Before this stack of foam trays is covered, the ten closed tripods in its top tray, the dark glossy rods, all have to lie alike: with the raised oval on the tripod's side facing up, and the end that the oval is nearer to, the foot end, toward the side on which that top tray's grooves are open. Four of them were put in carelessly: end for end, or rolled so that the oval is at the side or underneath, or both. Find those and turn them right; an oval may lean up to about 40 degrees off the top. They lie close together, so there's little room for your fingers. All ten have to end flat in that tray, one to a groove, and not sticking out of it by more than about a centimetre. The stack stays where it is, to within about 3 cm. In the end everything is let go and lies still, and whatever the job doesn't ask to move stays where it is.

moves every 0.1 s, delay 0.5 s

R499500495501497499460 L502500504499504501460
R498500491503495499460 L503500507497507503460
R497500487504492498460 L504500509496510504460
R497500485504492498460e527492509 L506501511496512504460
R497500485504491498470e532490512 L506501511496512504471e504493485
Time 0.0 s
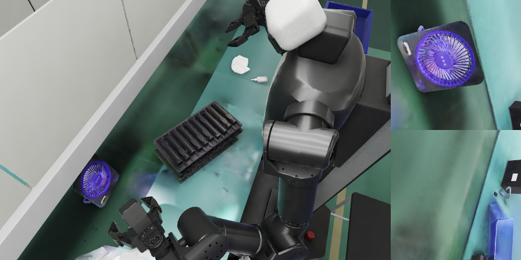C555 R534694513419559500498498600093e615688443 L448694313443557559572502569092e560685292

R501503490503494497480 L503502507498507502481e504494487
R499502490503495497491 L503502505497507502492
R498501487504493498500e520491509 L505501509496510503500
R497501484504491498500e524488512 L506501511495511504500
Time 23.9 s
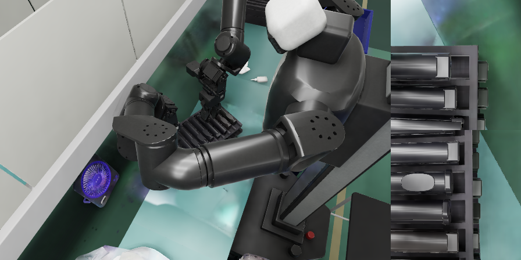C555 R516712409500600500578500562026e544596470 L476714376500600500578500563025e484610309

R497502498 L500507500
R497501498 L500507500
R499501498 L500505500500499500514
R499501498 L500503500
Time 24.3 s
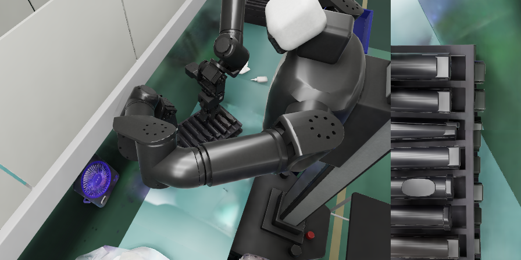C555 R516712408500600500578500562026e544598470 L476717376500600500578500563025e484611310

hold
Re500505502 L501501500500500500495
Re500505502 L502499501500500500492
L502496501500500500493
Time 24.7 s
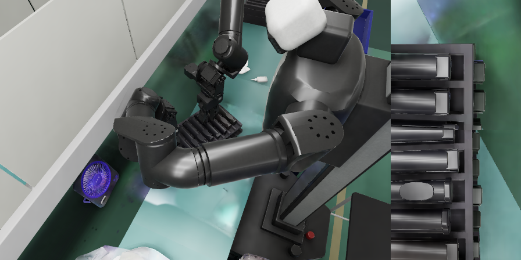C555 R515713407500600500578500562026e543598470 L476719376500600500578500563026e484612311

L501495500
L499495500
L499495499
L499495499
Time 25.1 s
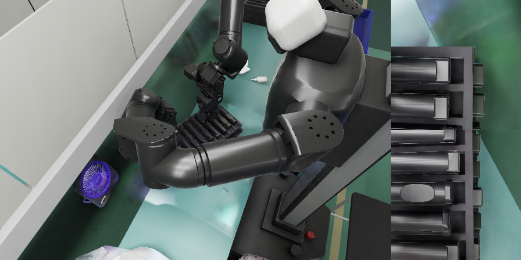C555 R515713407500600500578500562026e543599470 L476719376500600500577500563031e484612311

L499495499
L499495499
L499495499
L499495499
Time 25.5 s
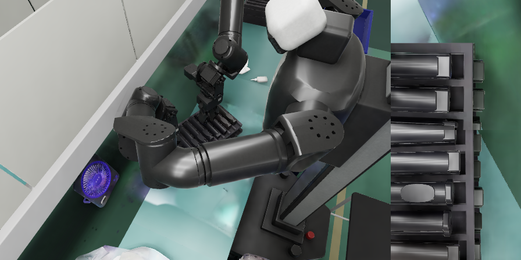C555 R515713407500600500578500562026e543600470 L477718376500600500577500563029e484612310

L499495500
L499495500e500493502
L499495500
L499497499
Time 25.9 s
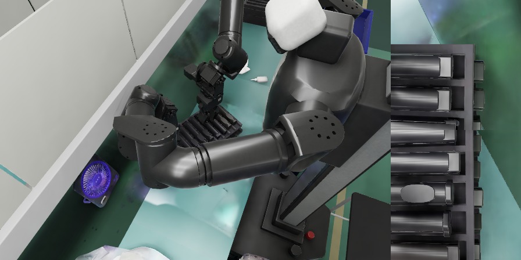C555 R515713407500600500578500563026e543600470 L476716376500600500577500563029e484610310

hold
hold
hold
hold
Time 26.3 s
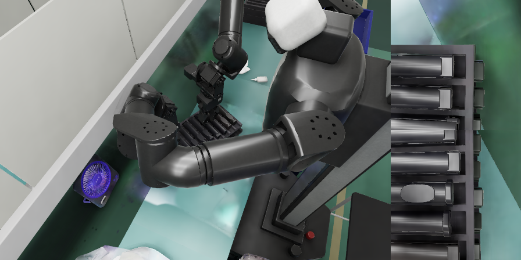C555 R515713407500600500578500562026e543600470 L476714376500600500577500563029e484609310

R500506500 L500500500
R500512500 L501500500
R501511501
R501510501 L503500501
R500511501 L504500502
R500510501 L505500503
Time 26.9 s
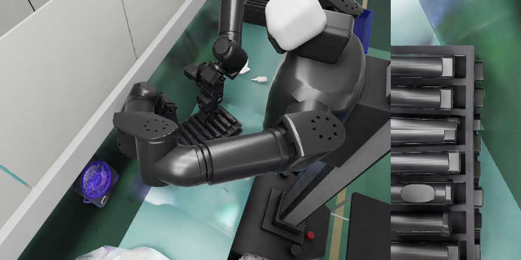C555 R514714406500600499578500563026e543600470 L476713376500600500577500563029e484608310

R501508501 L505500503
R500505500 L506500502
R500503500 L506500502
R499501501500500500486 L506500502
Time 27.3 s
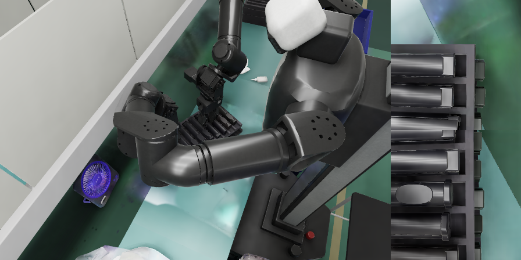C555 R514717406500600499578500563026e542602470 L477713376500600500577500563029e484608310

R499501501500500500486 L505500502
R499501500500500500487 L506500503
R499501500500500501487 L506500503
R499495501500500501488 L505500502
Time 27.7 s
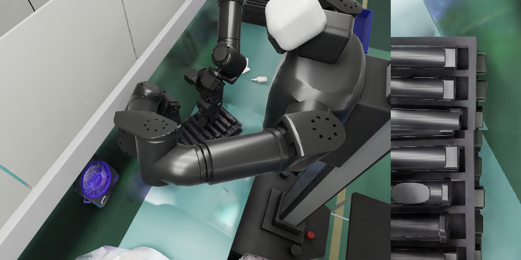C555 R515720407500600500578500562026e541604469 L479713377500600500577500563029e484608310

R499489501 L504500502
R499484500 L504500502
R500484499 L504501502
R500486499 L503501501
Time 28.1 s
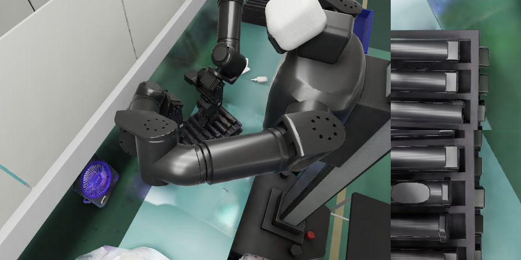C555 R515720407501600500578500562025e541604469 L481713378500600500577500564029e484608311

R500487500 L503500501
R499488500 L504500501
R499491499 L503500501
R500492499 L502501501
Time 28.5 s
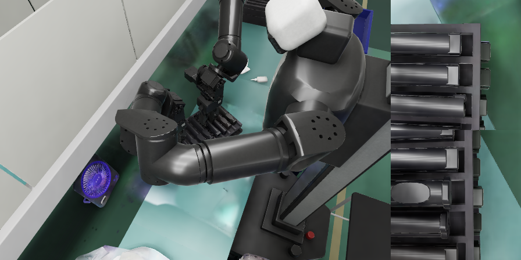C555 R515715407500600500578500562025e542601470 L482713379500600500577500563029e484608311

R501492500 L502501501
R500491500 L502500501
R500492499 L502500501
R500493499 L502500501
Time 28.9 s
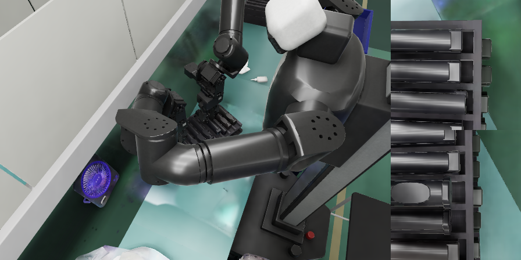C555 R514711407500600500578501562025e544599471 L483713379500600500577500563029e484608311

R500493500 L502500501
R500493500 L502500501
R500493500
R501495499
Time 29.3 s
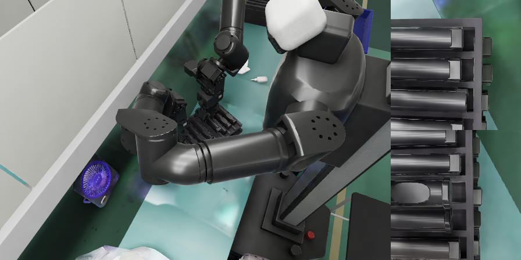C555 R514709407500600500578500562025e544597471 L484713379500600500577500563029e484608311

R500497499500519500490 L502500501
R500499500500538499490 L504500501
R504499494499547499490 L504500502500501499500
R503499492498552500490 L504500502
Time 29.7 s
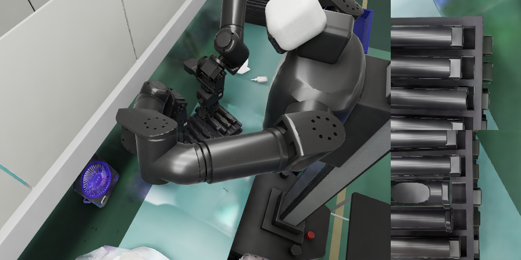C555 R514707407500600500578500562025e545597471 L484713379500600500577500563029e484608311

R504499489497556500490e484545480 L503500502
R505499489497559498490e490492483 L503500501
R502495497499571499490e497461491 L502500501
R498490500501586499490e504456502 L502500501
